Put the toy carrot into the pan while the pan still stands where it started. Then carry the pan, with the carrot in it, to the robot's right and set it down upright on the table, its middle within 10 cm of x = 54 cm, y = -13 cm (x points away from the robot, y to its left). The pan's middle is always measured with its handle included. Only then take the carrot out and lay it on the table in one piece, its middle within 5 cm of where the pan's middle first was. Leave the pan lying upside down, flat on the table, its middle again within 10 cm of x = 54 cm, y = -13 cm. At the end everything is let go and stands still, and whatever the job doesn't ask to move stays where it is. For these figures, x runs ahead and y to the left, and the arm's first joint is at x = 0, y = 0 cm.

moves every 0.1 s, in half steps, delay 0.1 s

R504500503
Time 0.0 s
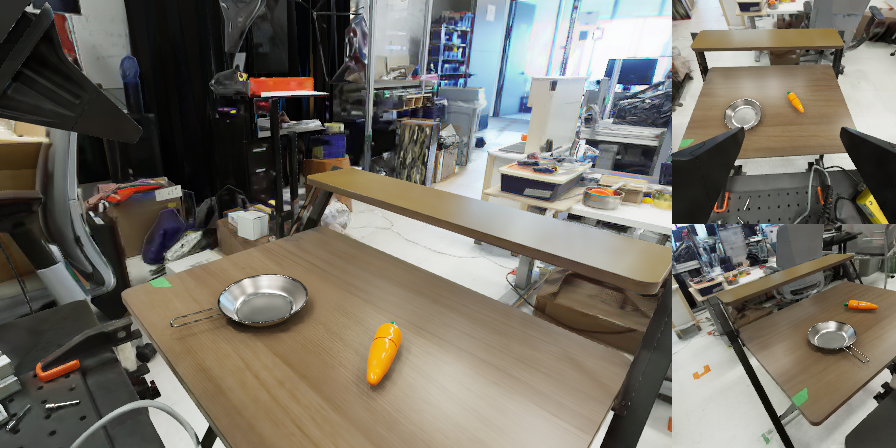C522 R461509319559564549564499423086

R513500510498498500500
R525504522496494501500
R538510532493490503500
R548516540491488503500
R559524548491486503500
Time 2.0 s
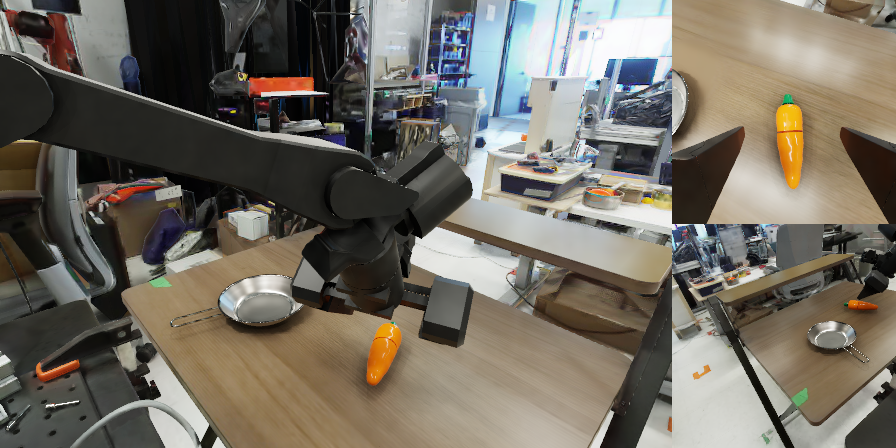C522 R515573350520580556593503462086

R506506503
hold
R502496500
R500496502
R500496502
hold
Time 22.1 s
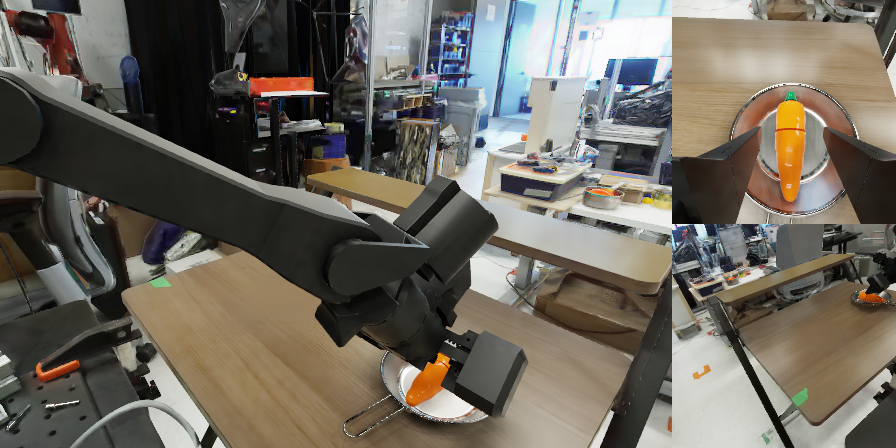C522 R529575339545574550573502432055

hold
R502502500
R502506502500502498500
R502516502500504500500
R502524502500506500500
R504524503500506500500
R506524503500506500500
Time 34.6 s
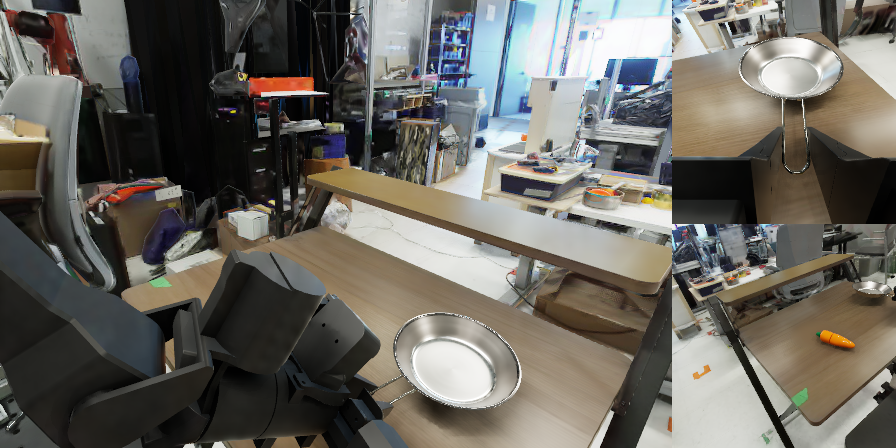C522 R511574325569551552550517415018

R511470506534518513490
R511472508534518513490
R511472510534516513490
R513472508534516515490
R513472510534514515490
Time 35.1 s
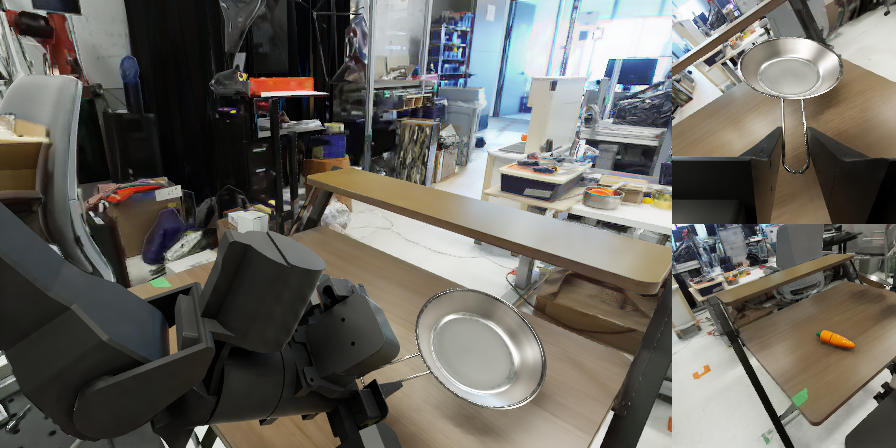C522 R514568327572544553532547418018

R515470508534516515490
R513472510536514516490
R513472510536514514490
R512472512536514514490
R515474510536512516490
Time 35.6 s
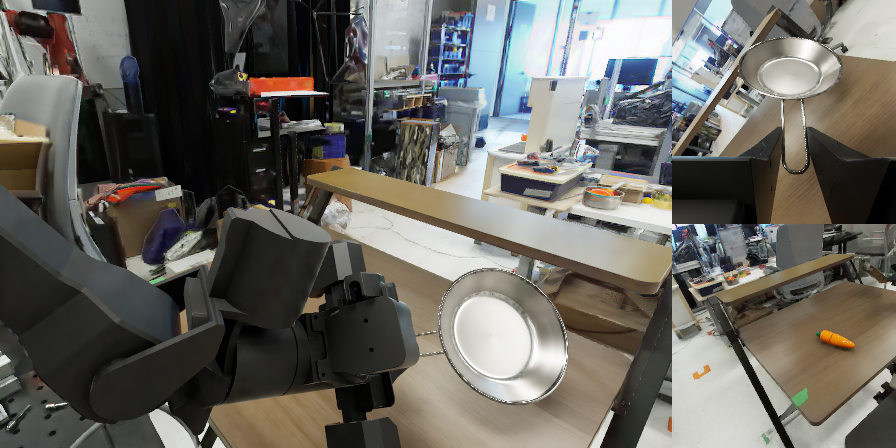C522 R518561329575537555514573433018

R515474510536512516490
R515474510536512516490
R515474510536512516490
R515472510536510516490
R515474510534510517490
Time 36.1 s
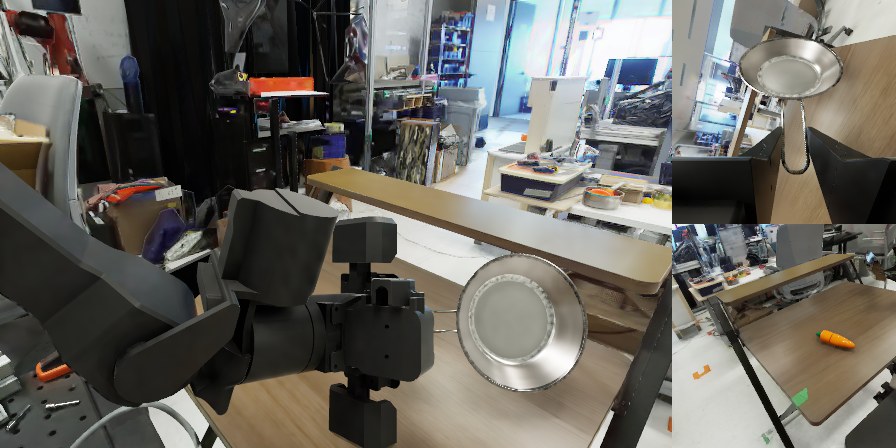C522 R521556332577530557496591458018

R515476510536510518490
R509484505523506510490
R509484507521504509490
R513480510526506512490
R509482507521504509490
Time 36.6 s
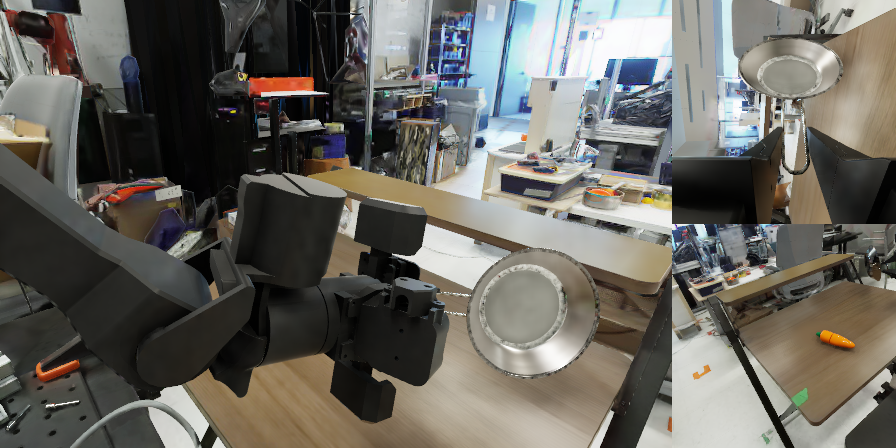C522 R525551334578525557483597481018

R504494501533508521490
R500498500549512536490
R500498500569516551490
R500502500574518556490
R500500500578518559490
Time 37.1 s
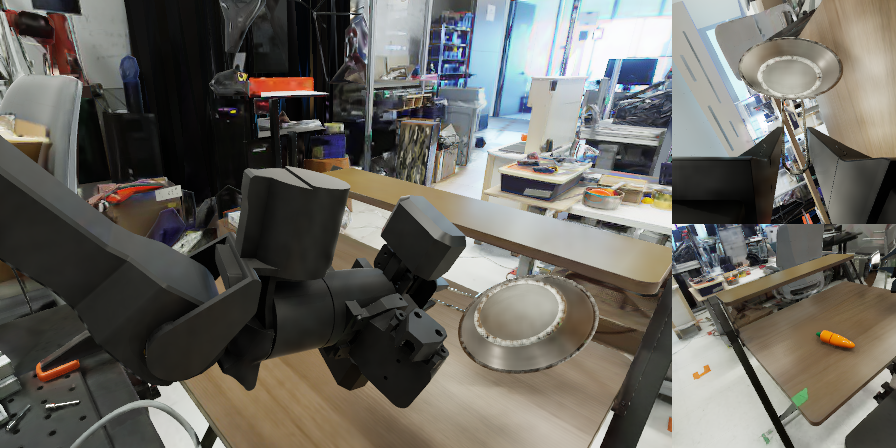C522 R525550335578524557454584528018

R500498500580518561490
R500500500580518561490
R500498500578520559490
R500498502571518553490
R500498500563514548490
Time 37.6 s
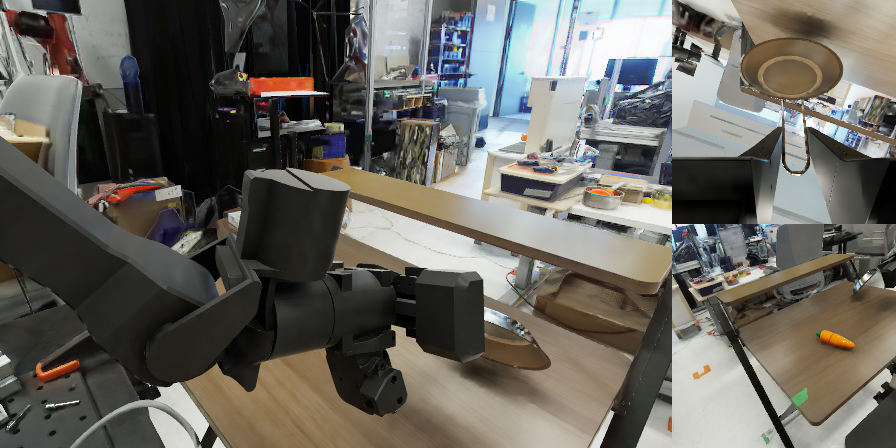C522 R525550335578524557439517577018

R500498500536508526490
R500498500511502508490
hold
hold
hold
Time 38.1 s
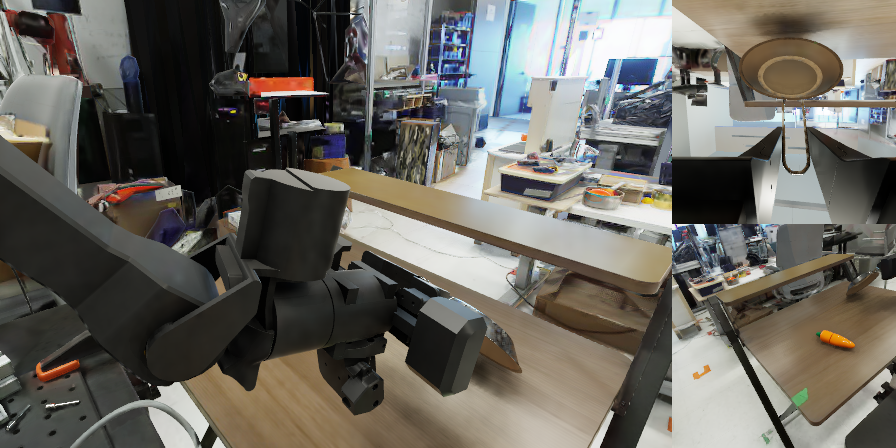C522 R525550335578525557441500581018

hold
R498504500498502502490
R498508500495502505490
R495512495495502509490
R491514495495500509490
R487518490492500511490
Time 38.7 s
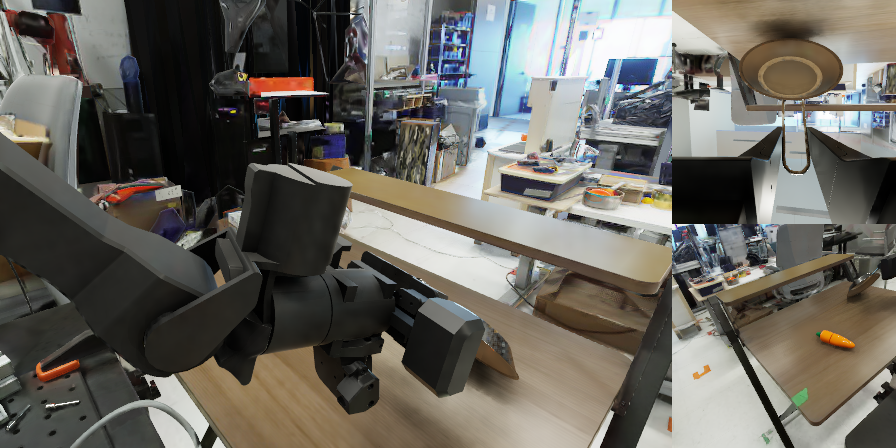C522 R524551334578529556442499581018

R484524487490500513490
R482526485490500513490
R484528487490500513490
R484528487490500515490
R486530488490500515490
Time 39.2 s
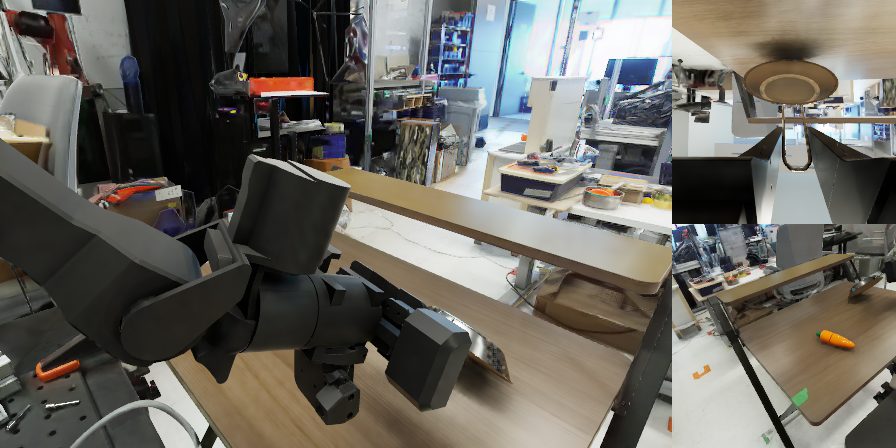C522 R520555332574541554442499581018

R486528488490500515490
R485528490490500513490
R486528488490500513490
R486528488490500515490
R485528490490500515490
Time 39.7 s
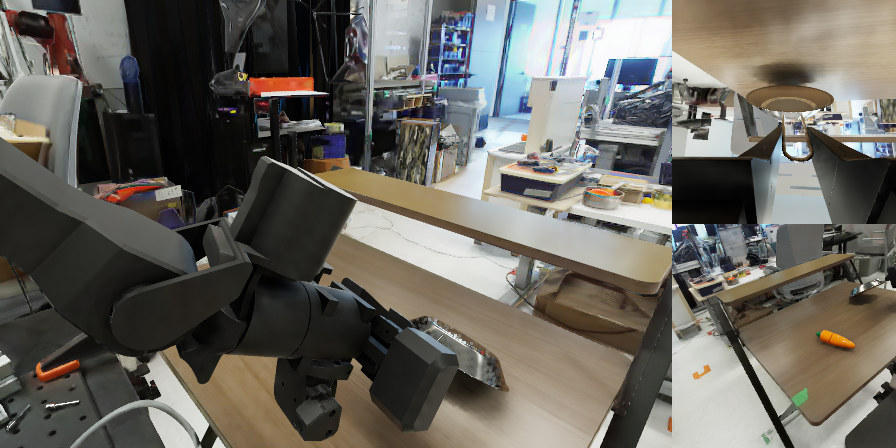C522 R517561329569553550442499581018

R487530490490500515490
R489528490490500513490
R489530492490500513490
R489534490490500515490
R489532492490500513490
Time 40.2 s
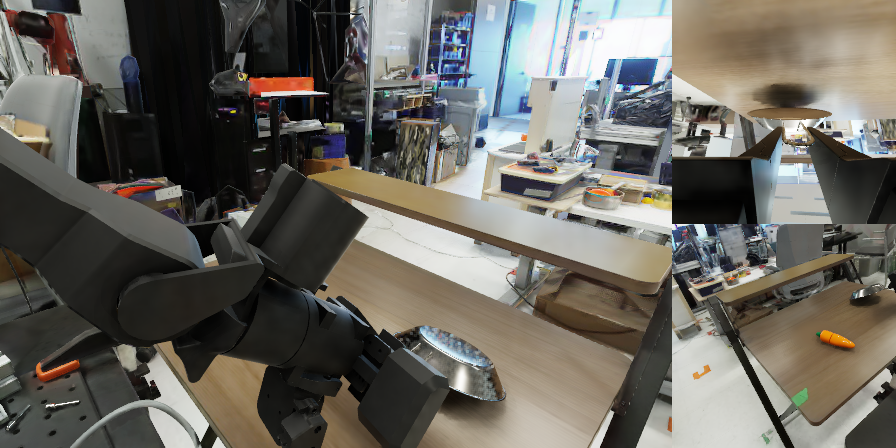C522 R514567327562564545442499581018

R489532492490500513490
R491532495490500515490
R493532495490500515490
R493532493490500513490
R491532495490500513490
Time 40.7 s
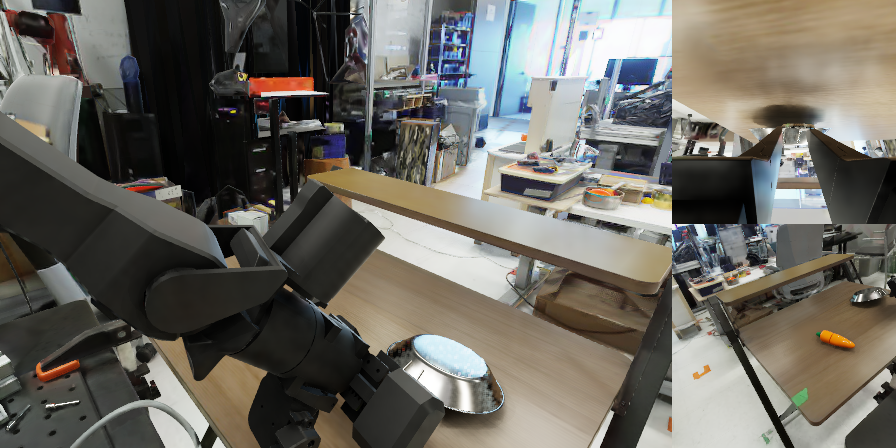C522 R512574325555573540442499581018

R493530495490500513490
R495530495490500515490
R495532495490498515490
R496528497492500513490
R496524497493500509490
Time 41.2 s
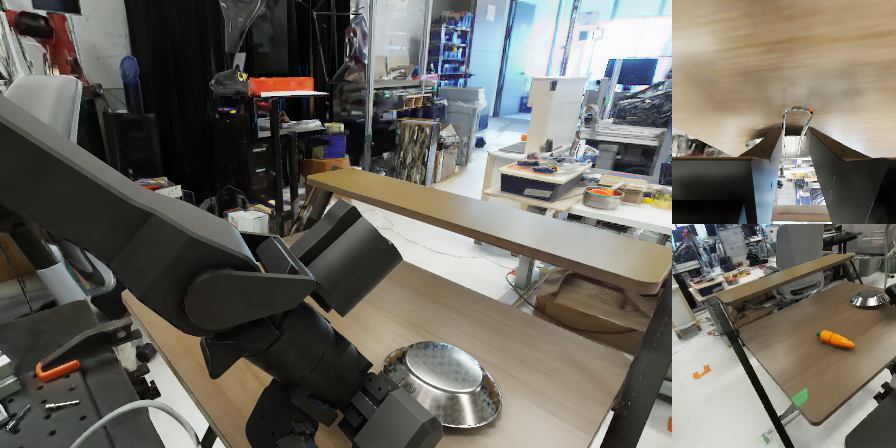C522 R511580325546582534441499581018

R498518498495500507490
R498512498495500505490
R498508498497500504514
R498506498500500502513
R498504498500500500511
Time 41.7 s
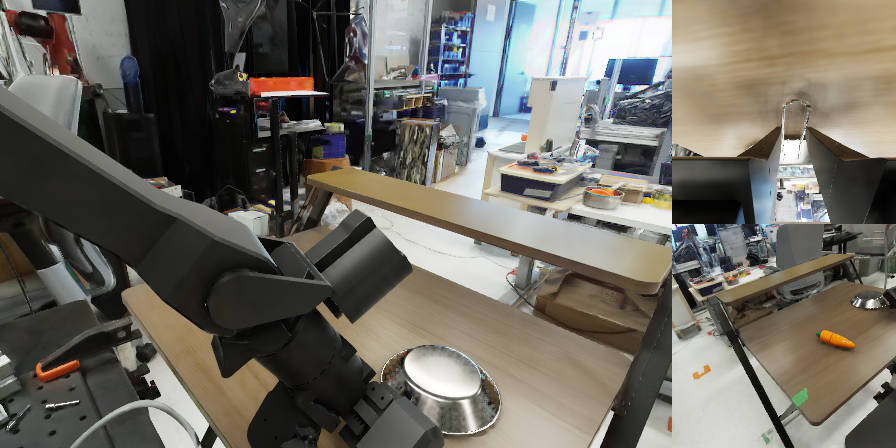C522 R510583324543584532441499581034

R498504498
hold
hold
hold
R498494500500500500509
R500490500500500500509
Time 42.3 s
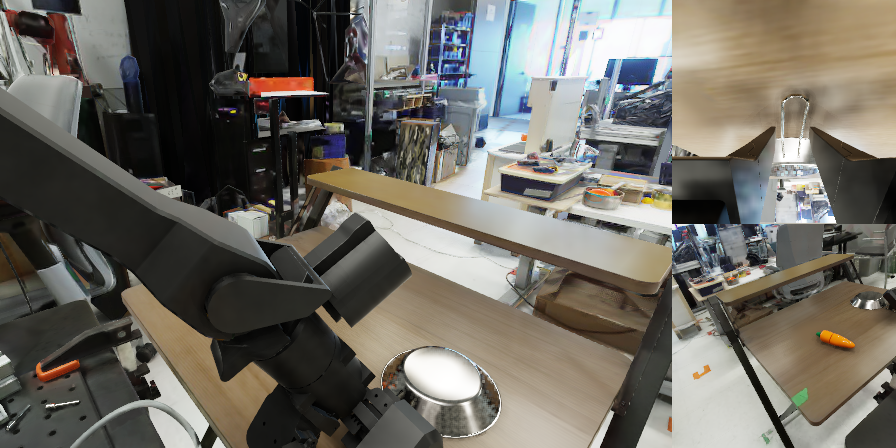C522 R510583324543584532441499581034

R500482500500500500518
R500474500500500500513
R500470498500500500511
R500470500
R500470500
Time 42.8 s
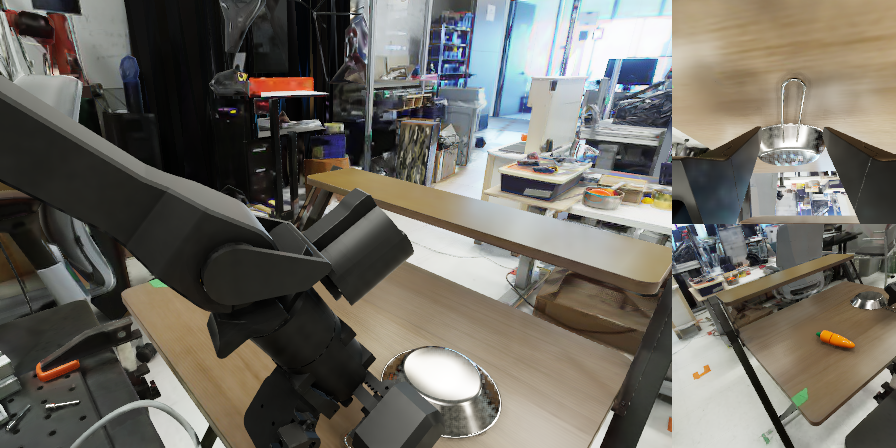C522 R510577324543584532441500581055

R502470500
R502470500
R500470498
R500476498
R502482498
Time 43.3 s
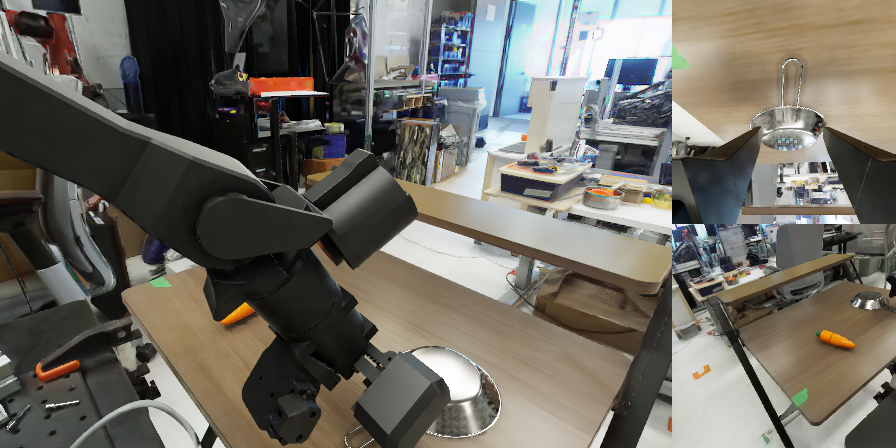C522 R510570324543584532441500581055

R500492500
hold
hold
hold
hold
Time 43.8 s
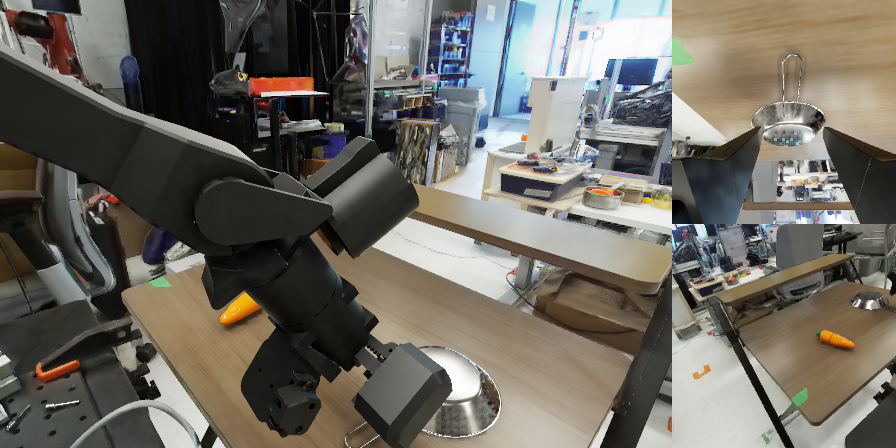C522 R510569324543584532441500581055

hold
hold
hold
hold
hold
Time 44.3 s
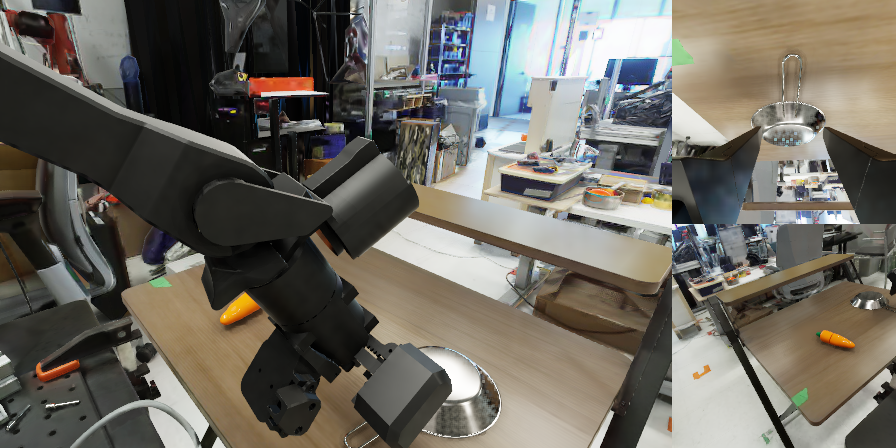C522 R510569324543584532441500581055

hold
hold
hold
hold
hold
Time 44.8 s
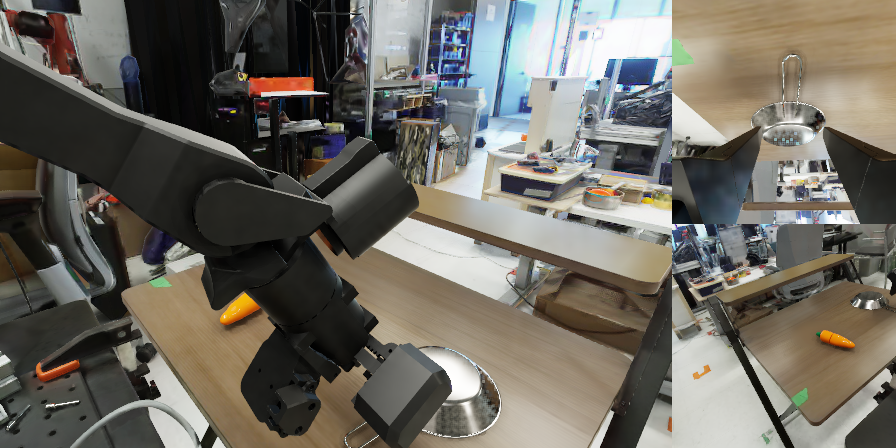C522 R510569324543584532441500581055

done
